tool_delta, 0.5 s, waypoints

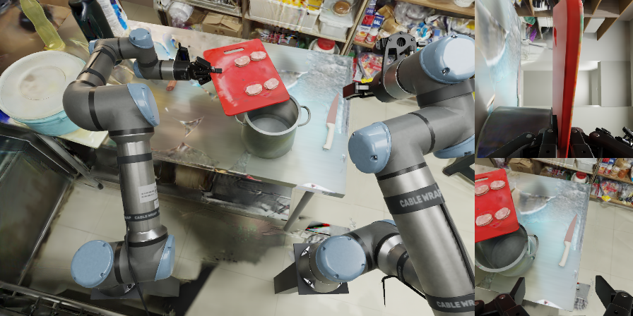R 340 594 497, 0 88 48, 100 -1 2, 88. L -63 837 814, 100 -3 -6, -3 -100 0, 9. Camera 1022, 1 89 46, 100 -1 0

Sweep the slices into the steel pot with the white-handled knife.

R502499507500499500500 L500496501500500500491
